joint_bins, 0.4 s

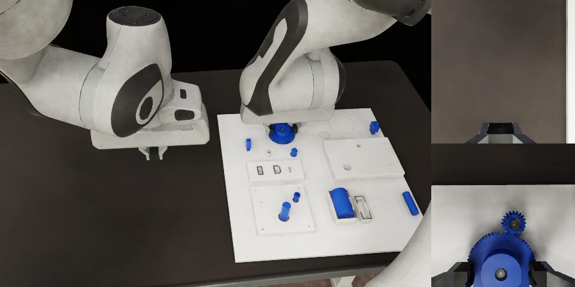R joints 3 31 -1 -128 2 159 49, 536 -232 27, 0 0 -100, -6 -100 0, 47. L joints -6 7 -18 -147 5 153 20, 409 56 129, 0 0 -100, -6 -100 0, 0. Camera -98 27 708, 66 -11 -74, -14 -99 2

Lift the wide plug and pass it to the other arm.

126 112 126 119 127 126 125 154 128 128 128 128 128 128 128 0
